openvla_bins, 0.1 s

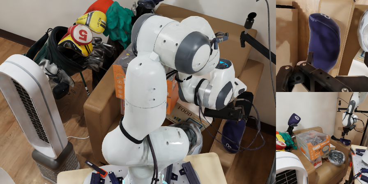R 370 125 1362, 24 66 72, -91 -10 40, 88. Camera 1306, 0 -61 -79

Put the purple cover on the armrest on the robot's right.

128 128 128 128 128 128 255
